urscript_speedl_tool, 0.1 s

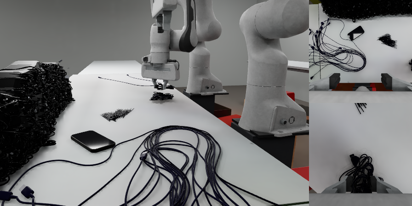R 25 190 1147, 0 100 0, -78 0 62, 30. L 24 -46 715, 1 100 -3, -14 3 99, 78. Camera 261, 0 23 97, 100 0 0

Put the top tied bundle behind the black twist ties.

speedl(in_tool([0.059, 0.022, 0.003, 0.00, -0.02, 0.12]), a=5) # right
rq_move(164) # right
speedl(in_tool([0.000, 0.000, 0.000, 0.00, 0.00, 0.00]), a=5) # left
rq_move(0) # left
